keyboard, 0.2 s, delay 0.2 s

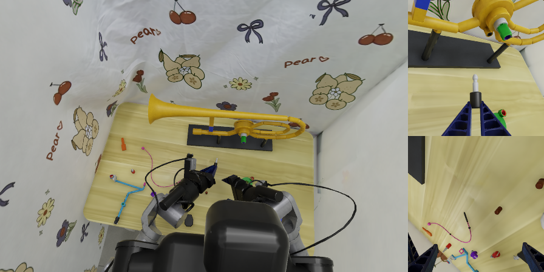R 107 1148 282, -43 79 44, 26 57 -78, 86. L 58 1119 371, 59 38 72, 77 -54 -34, 11. Camera 1292, 1 91 41, 100 -1 0

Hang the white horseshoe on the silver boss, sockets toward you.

R> d2 f15 s14 k6 e6 L> x11
